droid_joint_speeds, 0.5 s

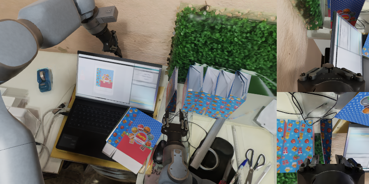R joints -43 64 -35 118 -135 16 -70, 479 -18 143, 94 5 -35, -6 100 1, 43. L joints -55 -65 123 -53 -74 -2 62, 654 227 206, 11 -35 -93, -99 -7 -9, 0. Camera 98 55 930, 48 9 -87, 18 -98 0

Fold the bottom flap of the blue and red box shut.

[0.00, 0.00, 0.00, 0.00, 0.00, 0.00, 0.00, 0.57, -0.07, 0.03, 0.01, -0.11, 0.01, 0.02, -0.03, 1.00]
